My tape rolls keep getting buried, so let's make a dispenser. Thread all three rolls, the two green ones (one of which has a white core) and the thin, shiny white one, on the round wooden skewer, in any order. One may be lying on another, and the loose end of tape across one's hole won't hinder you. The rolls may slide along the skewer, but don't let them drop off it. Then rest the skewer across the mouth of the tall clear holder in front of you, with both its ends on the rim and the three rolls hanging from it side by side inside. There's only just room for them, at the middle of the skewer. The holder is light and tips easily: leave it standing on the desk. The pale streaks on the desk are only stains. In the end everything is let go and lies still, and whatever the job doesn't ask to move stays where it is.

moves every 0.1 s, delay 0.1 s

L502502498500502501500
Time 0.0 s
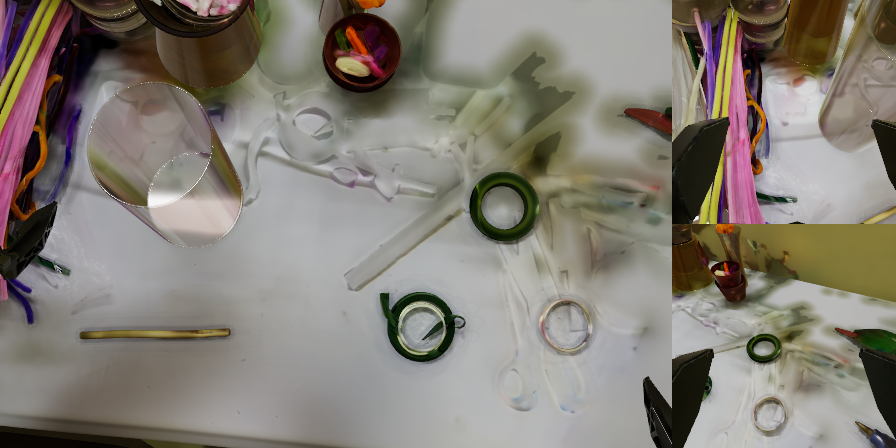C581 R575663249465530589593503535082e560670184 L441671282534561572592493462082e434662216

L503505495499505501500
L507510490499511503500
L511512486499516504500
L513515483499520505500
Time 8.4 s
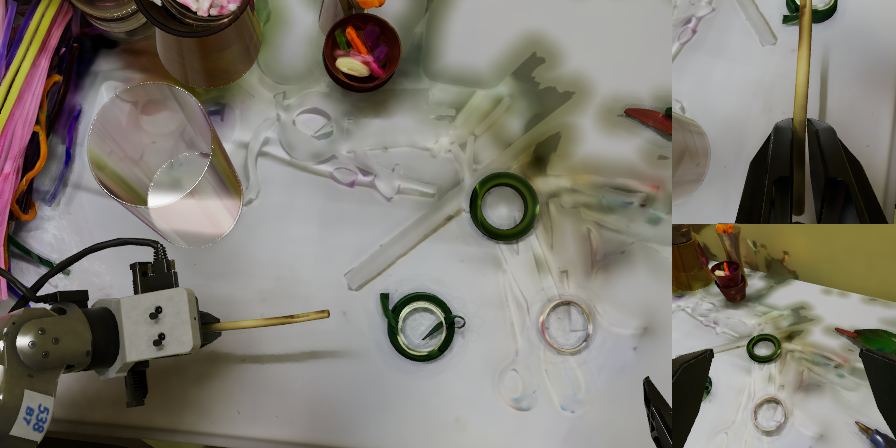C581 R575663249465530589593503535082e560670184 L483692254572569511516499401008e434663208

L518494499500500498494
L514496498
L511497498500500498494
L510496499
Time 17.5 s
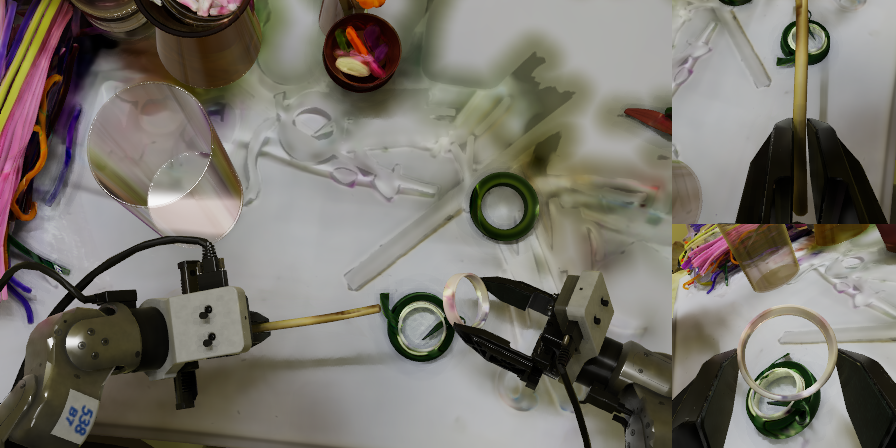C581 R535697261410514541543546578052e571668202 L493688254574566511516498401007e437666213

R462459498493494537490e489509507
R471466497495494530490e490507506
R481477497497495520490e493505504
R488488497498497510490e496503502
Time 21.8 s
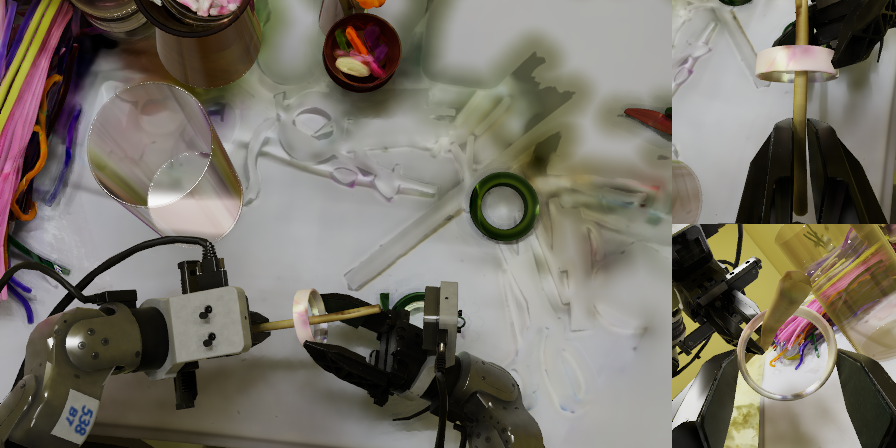C581 R501689256410475537512565575052e554677202 L493688254574566511516498401007e437666213

R493503496
R493503496
R494503497
R493503497
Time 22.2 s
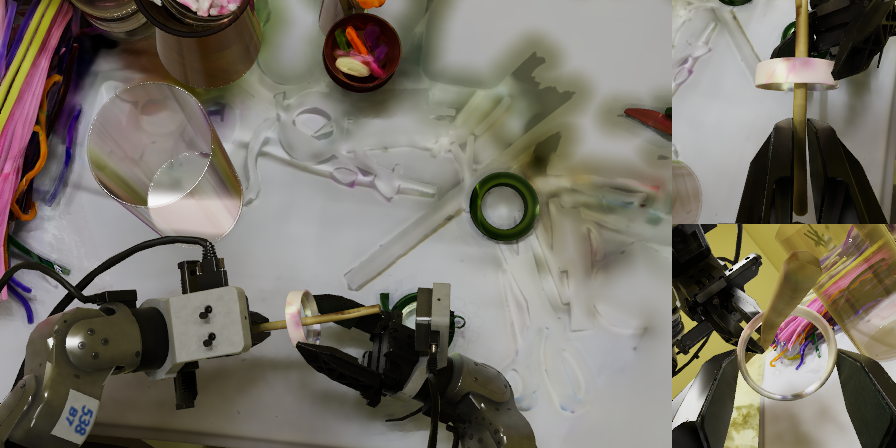C581 R499690256411475537512565575052e553677202 L493688254574566511516498401007e437666213

R493503497
R494503496500499500517
R496502497500499500517
R497502497500499500515
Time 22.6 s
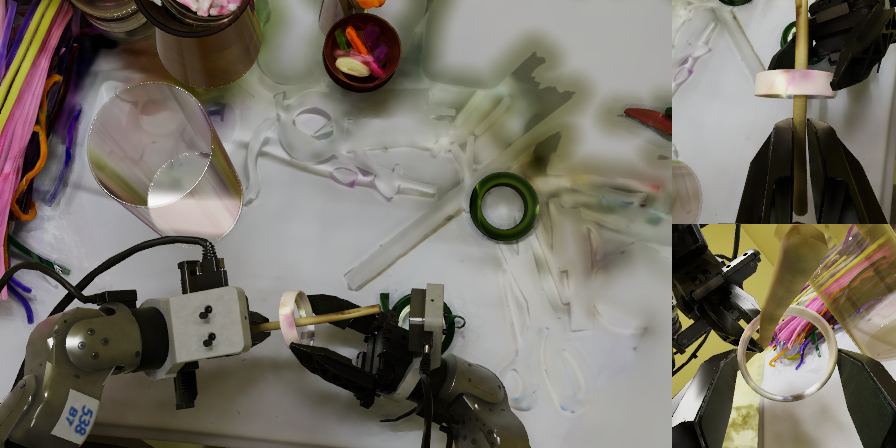C581 R498690256411475537513565575059e552677202 L493688254574566511516498401007e437666213

R497501497
R497501497
R498501497
R499501498
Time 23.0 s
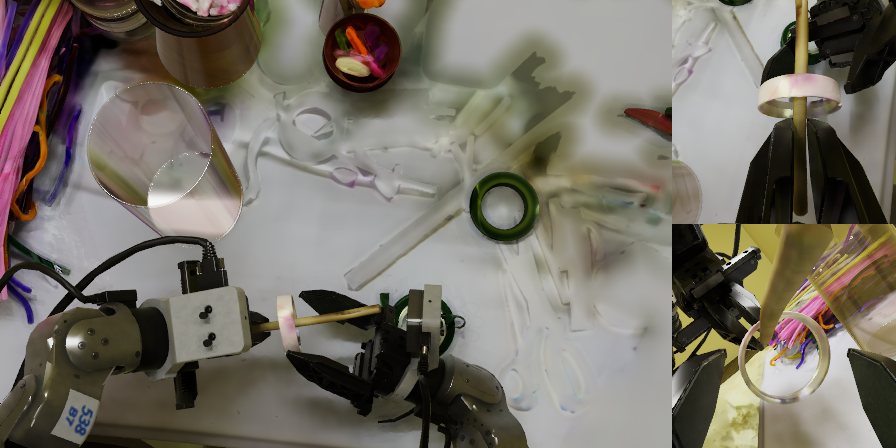C581 R498691256410475536512565575068e552677202 L493688254574566511516498401007e437666213

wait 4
R503500500
R507499501
R509499501500500500514
R511499502500500500514
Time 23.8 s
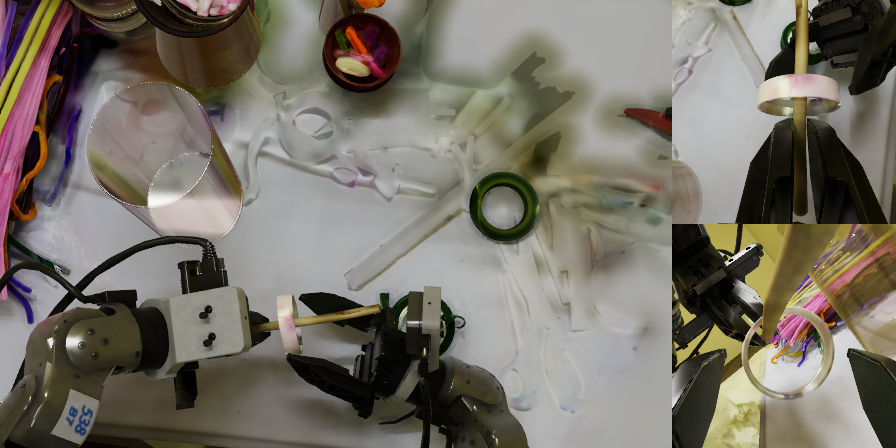C581 R498691255410475536512564576071e553677202 L493688254574566511516498401007e437666213

R510499501500500501508
R510499501
R510499502
R509500502
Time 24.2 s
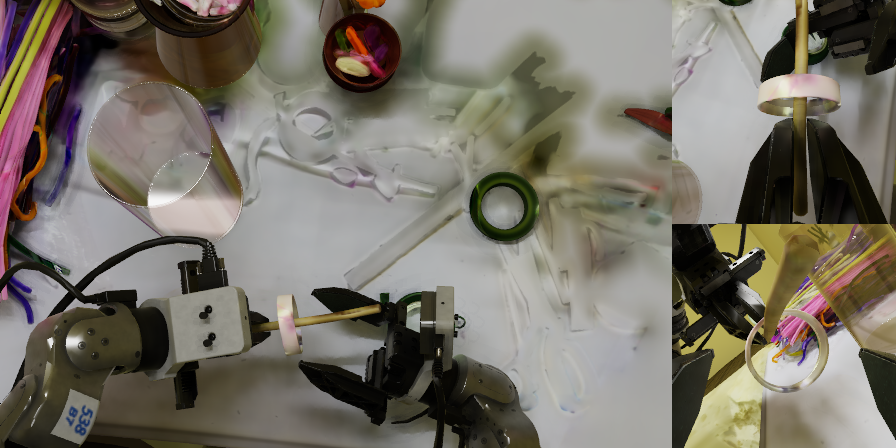C581 R501690255410474535511564576082e554677202 L493688254574566511516498401007e437666213

R508500502
R508500501
R508500501
R508500501
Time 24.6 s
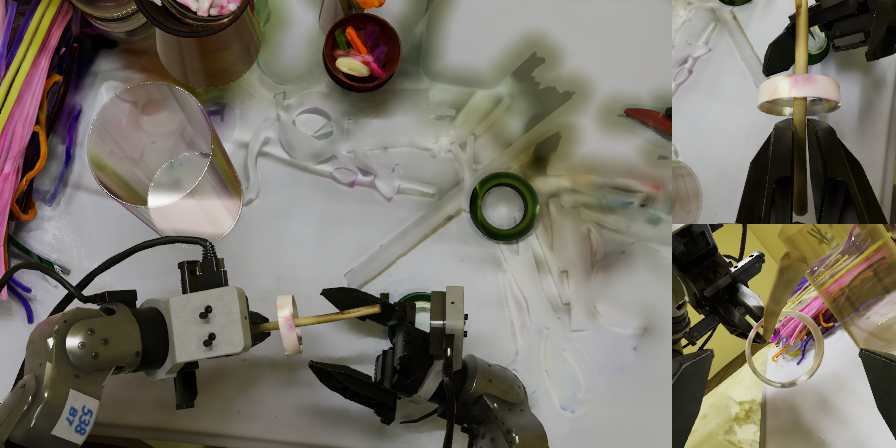C581 R503690255410474535511564576082e555677202 L493688254574566511516498401007e437666213

R508499501
R508499501
R508499501
R508499501
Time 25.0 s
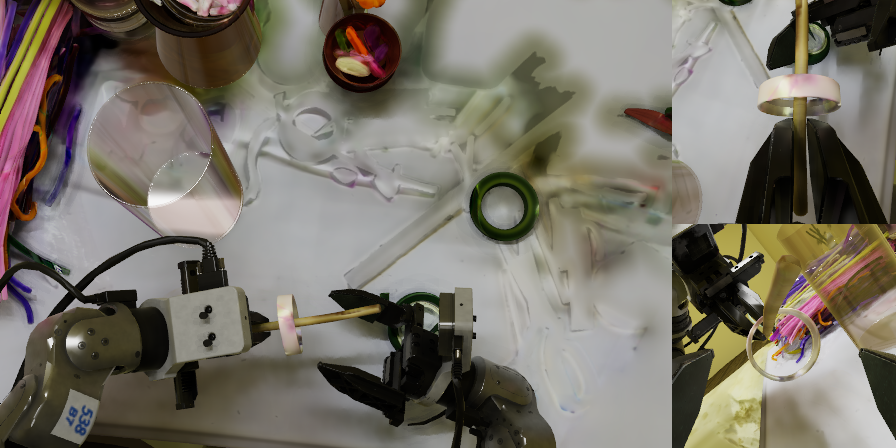C581 R505691255410474535511564576082e556676202 L493688254574566511516498401007e437666213

R508499501
R507499501
R506499501
R504499501
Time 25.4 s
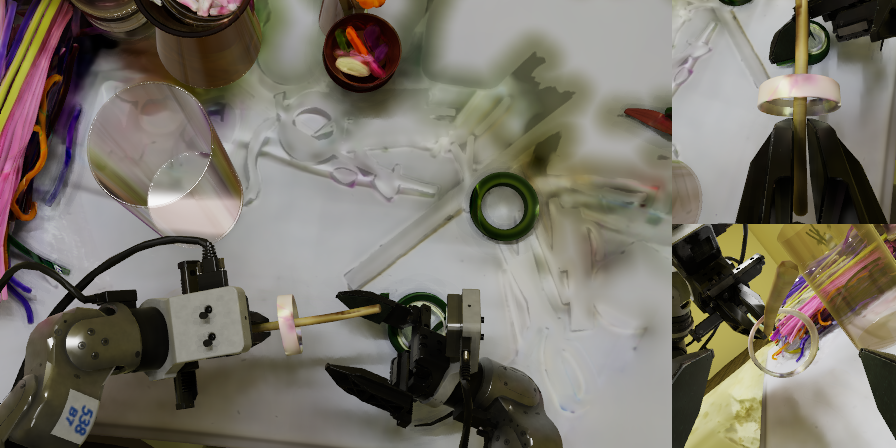C581 R506691254410474535511564576082e557676201 L493688254574566511516498401007e437666213

R503499501
R503499502
R503499502
R502500501
hold
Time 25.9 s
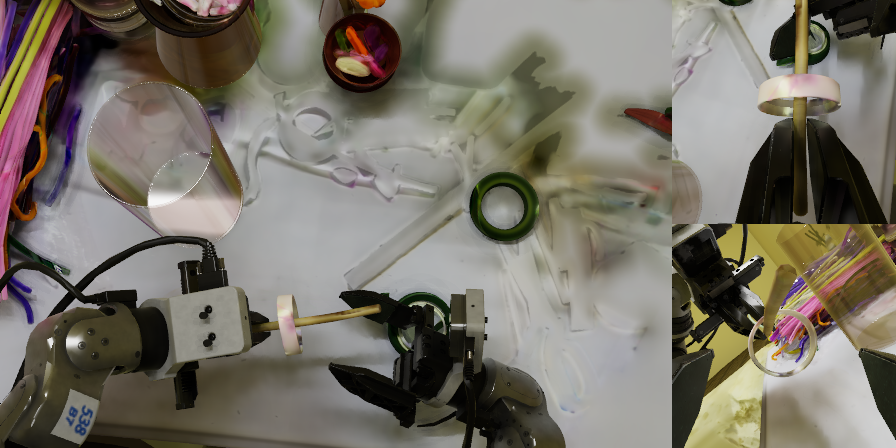C581 R507691254410474535511565576082e557676201 L493688254574566511516498401007e437666213

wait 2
R500501500500499497500e502499500
R499504497501496491500e506497500
R498510494502492481500e512495501
R499518491504489472500e517492502
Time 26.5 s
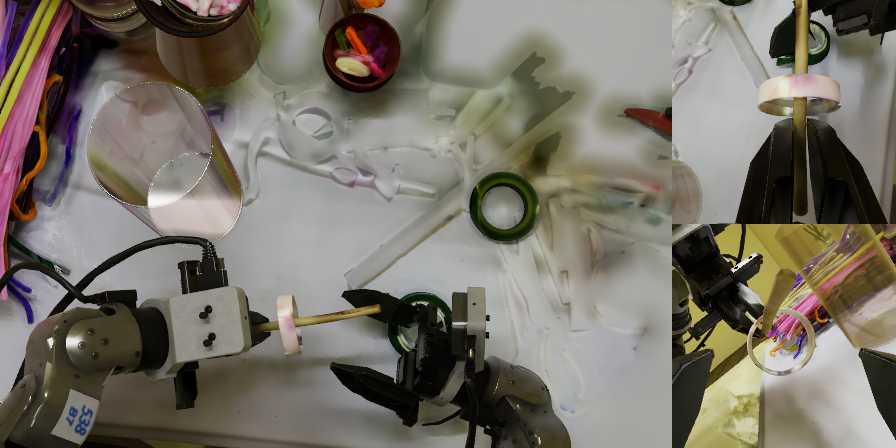C581 R507691254408479533513563576082e559675201 L493688254574566511516498401007e437666213

R505524491507488463500e521490504
R513529494509488456500e523487504
R522529499513491452500e523485505
R532526508516494452500e522484506
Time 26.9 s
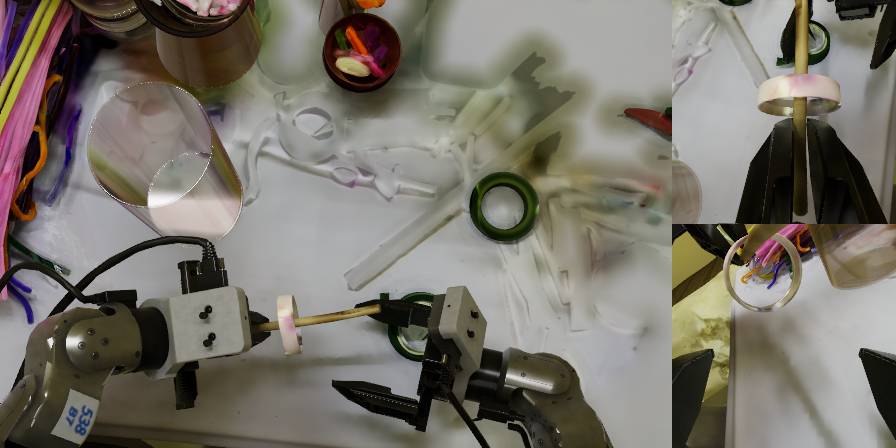C581 R510700251404521520528549583082e566671202 L493688254574566511516498401007e437666213

R538519515519497455500e520484505
R539511520520500460500e517485505
R534503521518501468500e513487504
R524498517514501479500e508492503
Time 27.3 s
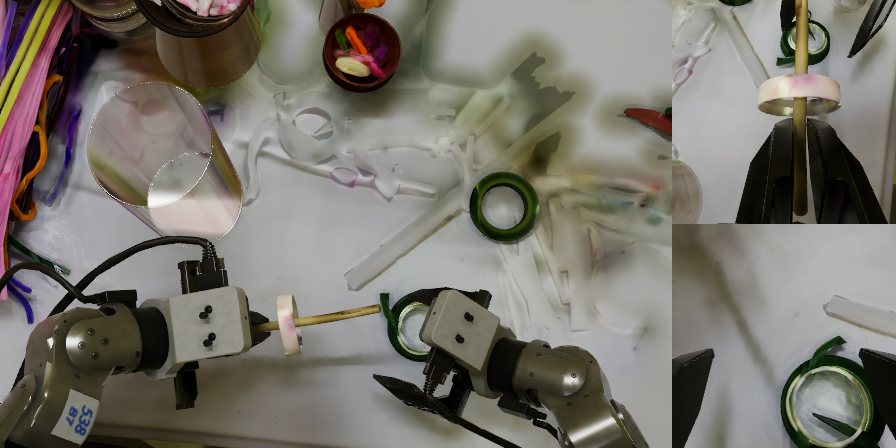C581 R522706254425562523540514590082e573666203 L493688254574566511516498401007e437666213

R513498511508501490500e504496501
R507498507504501496500
R505499505502501498500
R504499504
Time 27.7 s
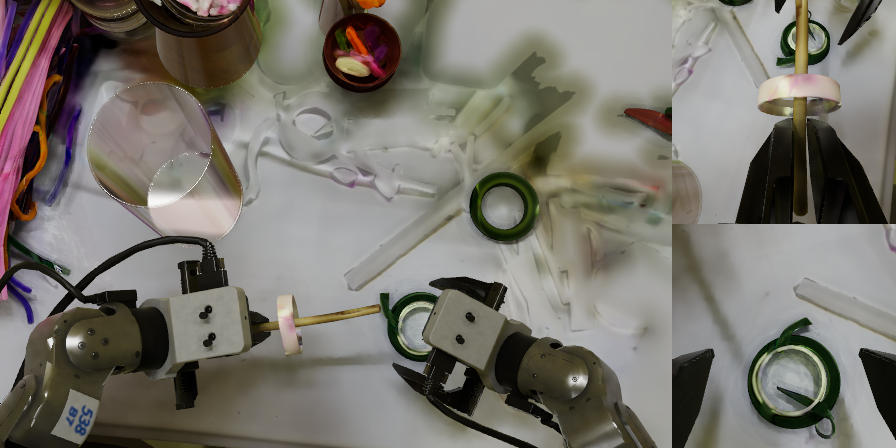C581 R526706256433569528541503591082e575664204 L493688254574566511516498401007e437666213

R504499505
R504499505
R503499504
R502500503
R501500502
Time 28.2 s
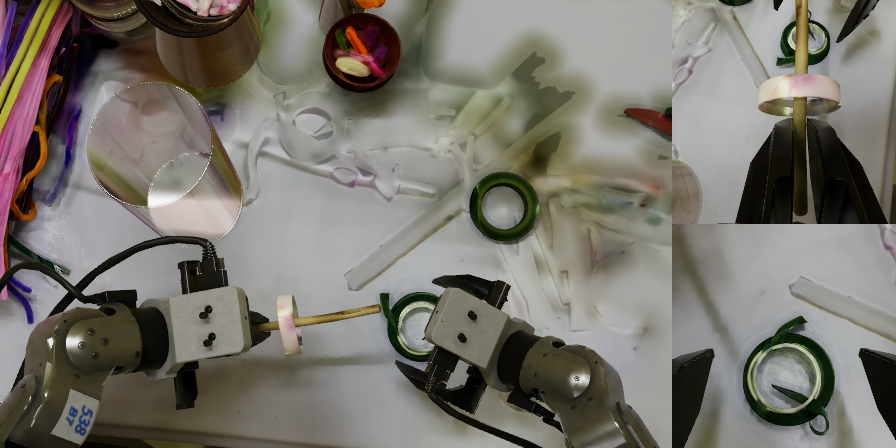C581 R526706257434569529542502591082e575664204 L493688254574566511516498401007e437666213

hold
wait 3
R501504499
R502509498
R502514497
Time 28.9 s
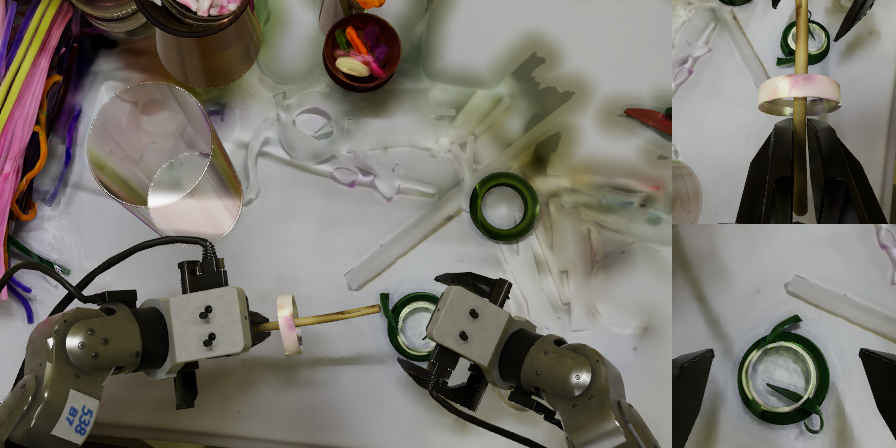C581 R527706258435569530542500591082e575664204 L493688254574566511516498401007e437666213

R500516496
R500515496
R500514496
R499510496
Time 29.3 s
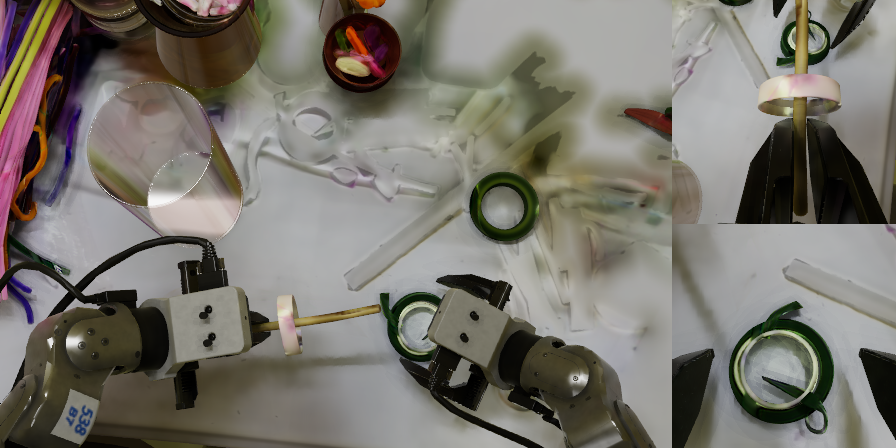C581 R528711257435569530542500591082e574665204 L493688254574566511516498401007e437666213

R498509496
R498509496
R498510497
R498509497
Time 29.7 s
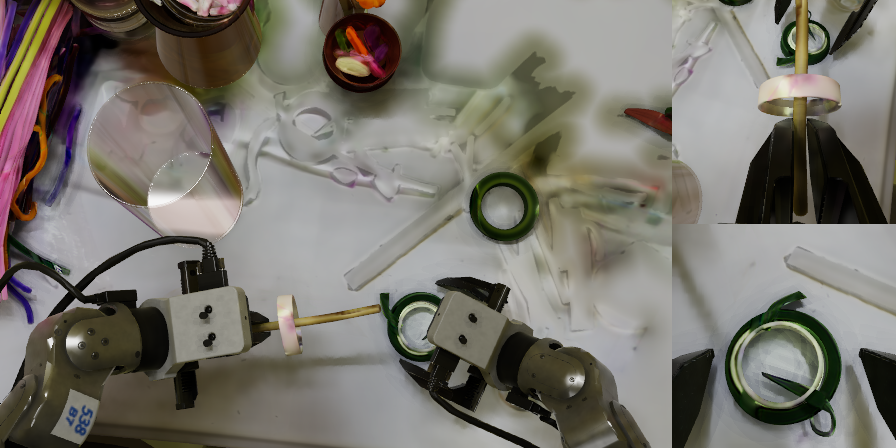C581 R528714257435570530542500591082e573666203 L493688254574566511516498401007e437666213

R498507497
R498505498
R497503498500500501460
R497502498500500501460
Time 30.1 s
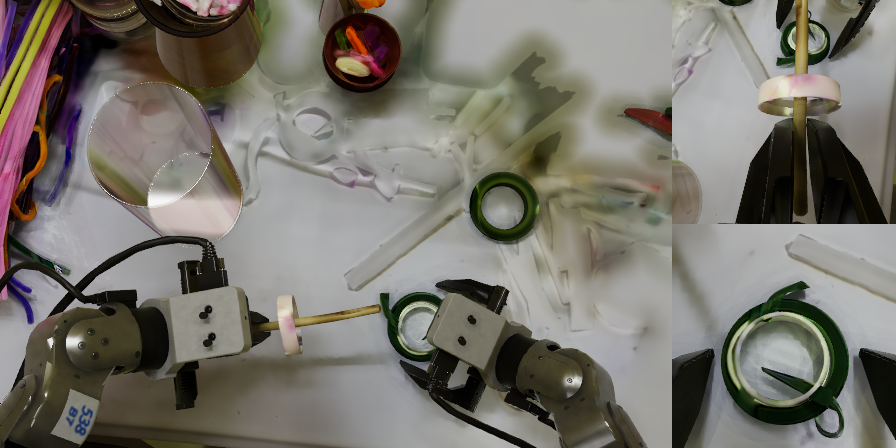C581 R528716257435570530542500591075e573666203 L493688254574566511516498401007e437666213

R497501498500500500460
R498501497499500500460
R498501497499500501460
R498496497
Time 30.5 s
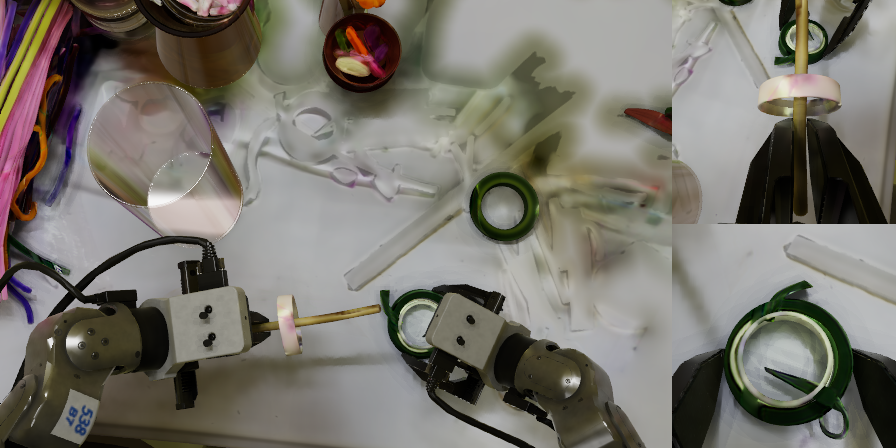C581 R528716257435570531543499590068e573667203 L493688254574566511516498401007e437666213

R498491498
R499486499
R500484501
R500489500
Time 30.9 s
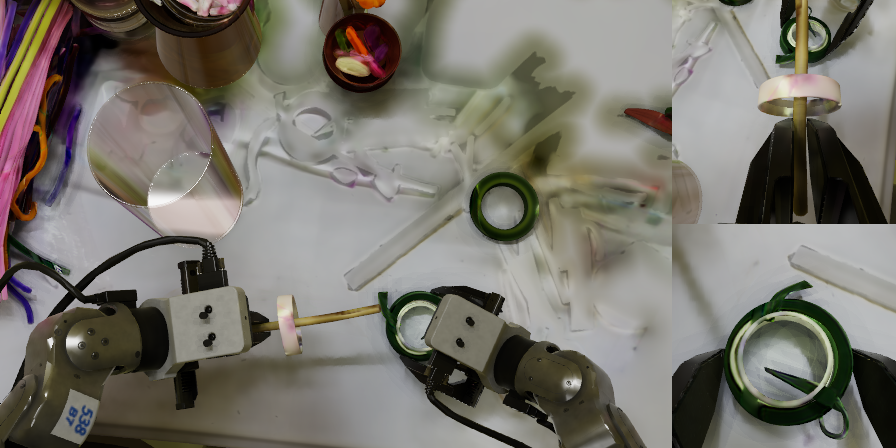C581 R528713257435569531542500591068e573666203 L493688254574566511516498401007e437666213

R500494500
R501498500
hold
hold
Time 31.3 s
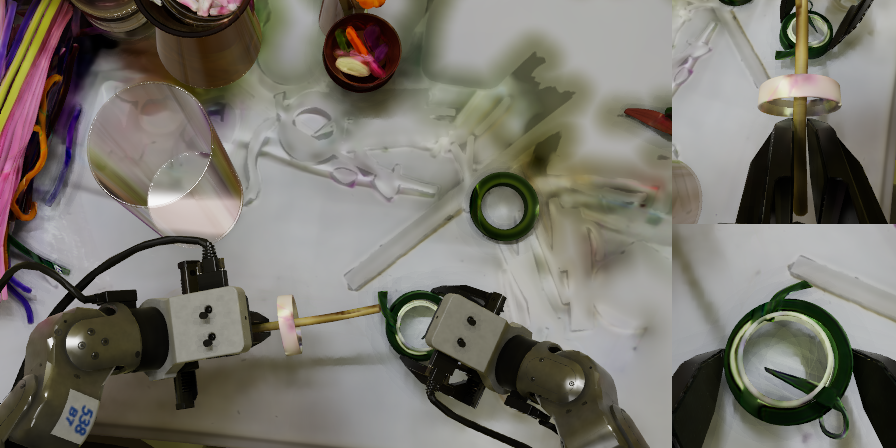C581 R527711257435569531542500591068e574665203 L493688254574566511516498401007e437666213

hold
hold
hold
R500500499498500501490e500500501
R498499497495501505490e499501501
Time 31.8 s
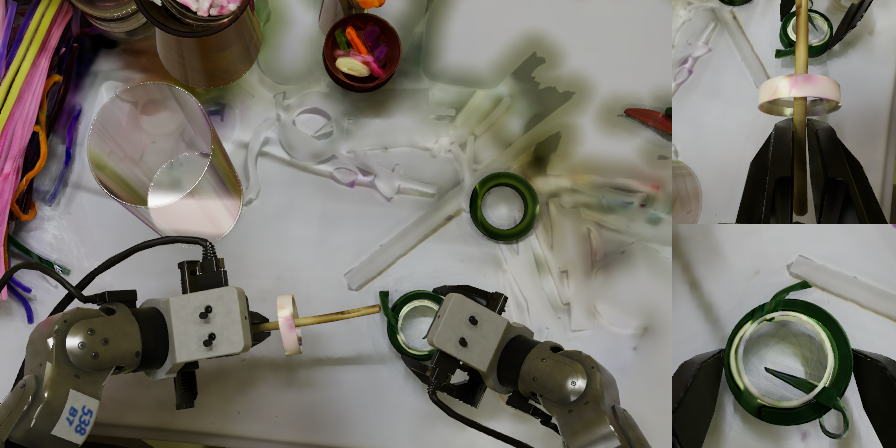C581 R528711257434569530543501590068e574665203 L493688254574566511516498401007e437666213

R496498495490502510490e498502502
R493495495487503517490e497503502
R490489495484504524490e496504503
R489480498483505530490e495505503
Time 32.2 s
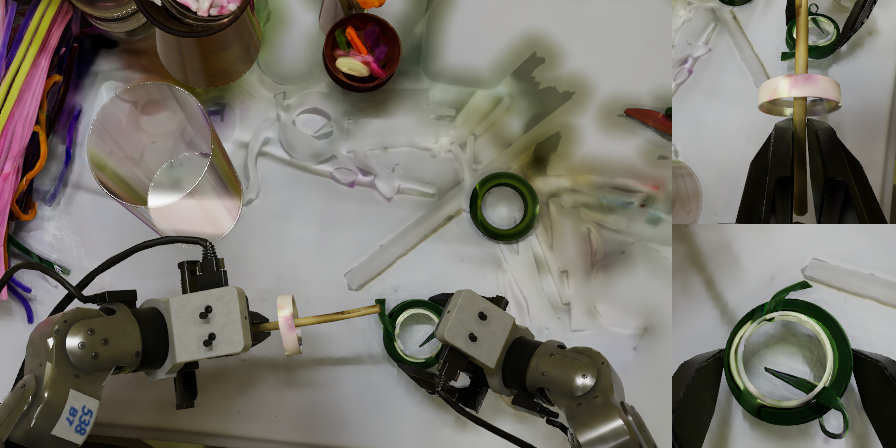C581 R526710254426563524543518588068e573666203 L493688254574566511516498401007e437666213

R490471503484506534490e494506503
R494464508486507538490e494506504
R499458512490508540490e494505503
R506454515493510540490e495505503
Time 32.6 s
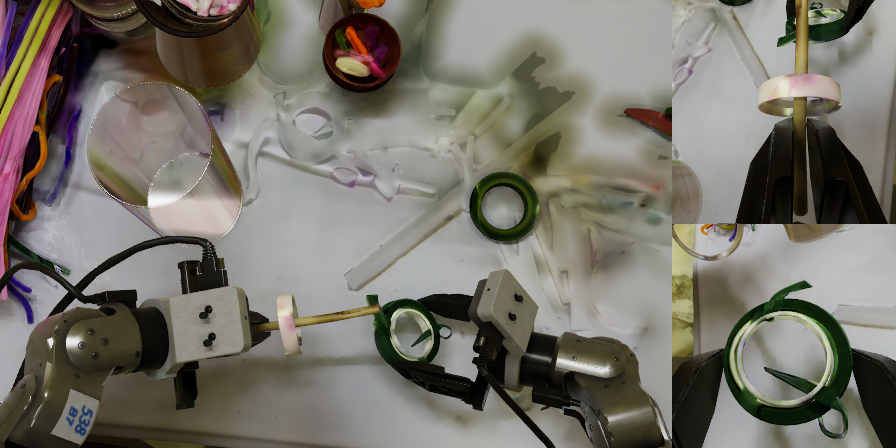C581 R523701255408533520535549580068e572668204 L493688254574566511516498401007e437666213

R512453517497510539490e495504502
R517456517500510535490e495504503
R519462515502510530490e495504503
R518471512503508523490e496503502
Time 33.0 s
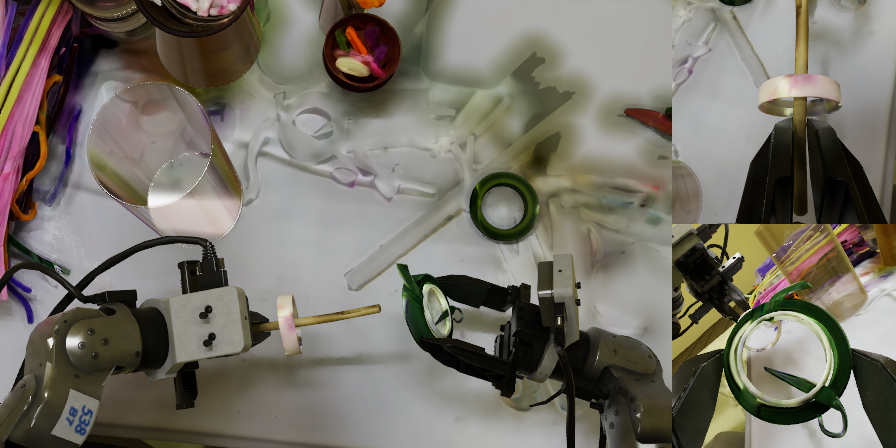C581 R527686259405492530518564575068e570669205 L493688254574566511516498401007e437666213

R513481508503506516490e498502502
R507490505502503508490e499501502
R503495502501501504490
R500498501
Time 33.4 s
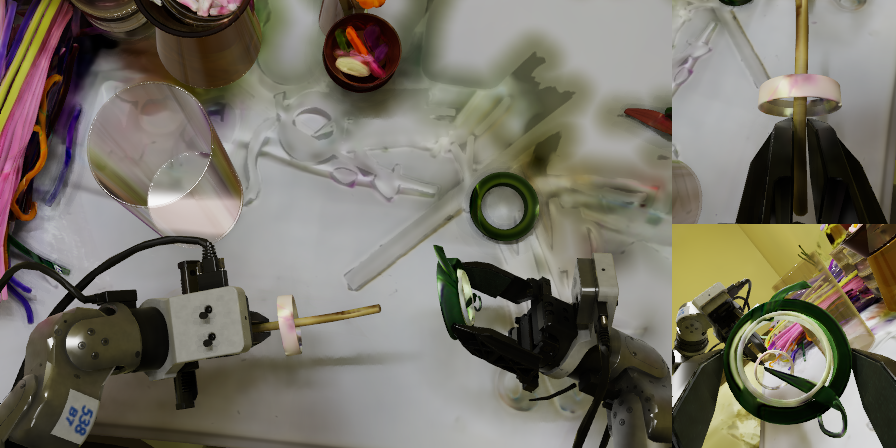C581 R531680261410475535512564575068e569669205 L493688254574566511516498401007e437666213

R500499502
R500499502
hold
hold
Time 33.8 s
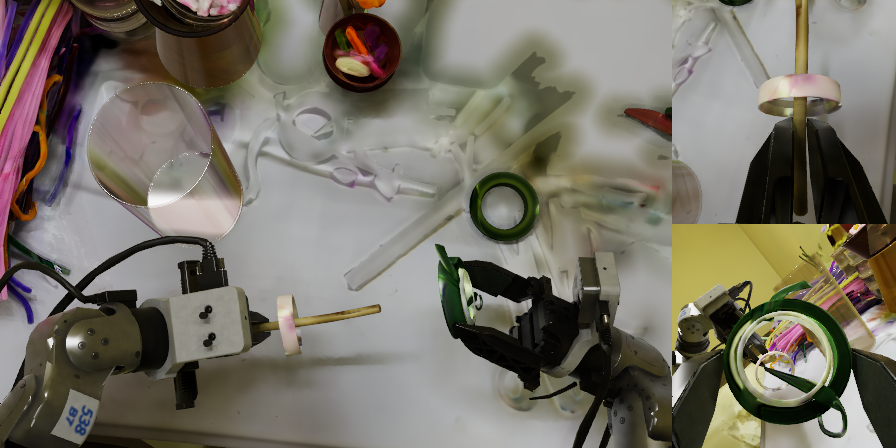C581 R532680262410475535511564576068e569670205 L493688254574566511516498401007e437666213

hold
R496501499
R492502498
R488504497
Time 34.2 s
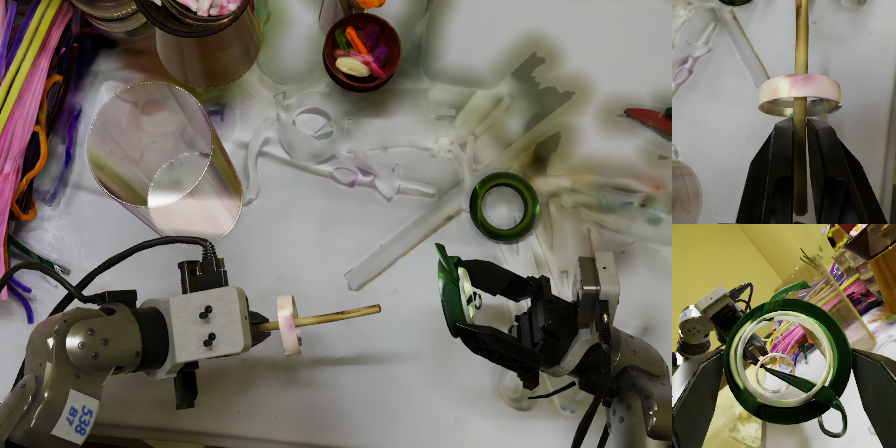C581 R531680262410474536511565576068e569670205 L493688254574566511516498401007e437666213

R485505496
R483506495
R487505496
R487506496
